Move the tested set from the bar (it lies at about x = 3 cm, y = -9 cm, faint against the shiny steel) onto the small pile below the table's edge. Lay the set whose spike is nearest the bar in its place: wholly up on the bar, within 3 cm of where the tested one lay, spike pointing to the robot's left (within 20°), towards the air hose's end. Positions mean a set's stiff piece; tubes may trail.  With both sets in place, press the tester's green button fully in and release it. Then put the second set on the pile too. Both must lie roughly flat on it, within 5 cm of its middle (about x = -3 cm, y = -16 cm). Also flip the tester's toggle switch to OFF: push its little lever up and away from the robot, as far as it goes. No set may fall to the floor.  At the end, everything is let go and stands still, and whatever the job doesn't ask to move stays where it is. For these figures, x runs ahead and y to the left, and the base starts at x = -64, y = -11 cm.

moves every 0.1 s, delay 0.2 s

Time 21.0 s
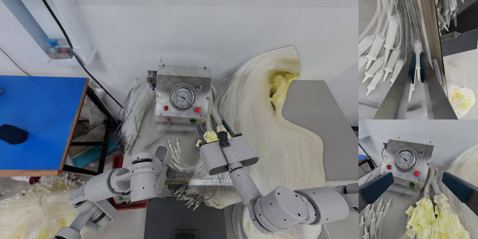C564 R533635311479538590597498524095e617611247 L488682267514599496476500403007e425636246 E500545

L500495499
L501489499
L501491500
L501491500
L500489499
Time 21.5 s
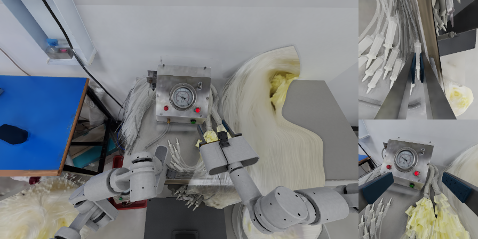C564 R533635311479538590597498524095e617611247 L488680266513599496476499403006e425635246 E500545

L502488498
L503489497
L504490496
L505491495
L503495497
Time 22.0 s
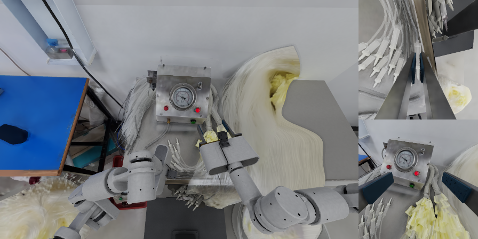C564 R533635311479538590597498524095e617611247 L489675265513599495476499403006e427632247 E500545

L501498499
hold
hold
hold
L504502498500497500500
L508503495500494500500
